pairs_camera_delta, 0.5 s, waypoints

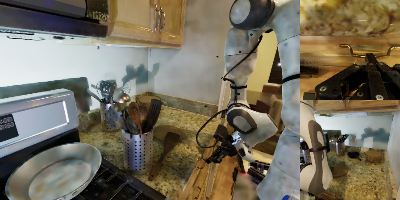R 300 313 758, -54 67 51, 53 -20 82, 0. Camera 452, 2 -95 -31

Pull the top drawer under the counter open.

position x=-9 y=+0 z=+9 rotation rx=+0.0 ry=+0.2 rz=+0.2 grip=+1
